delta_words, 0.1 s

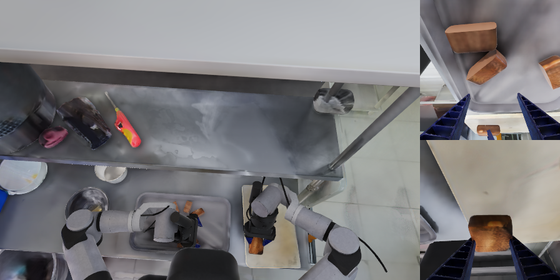R 211 1192 149, -4 94 -34, 99 0 -11, 50. L -24 1191 180, 34 94 -2, 6 0 100, 76. Camera 1237, 1 88 47, 100 -2 0

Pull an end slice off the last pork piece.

R left 30 near 9 cw 16 close 3 L tipaway 0 open 1
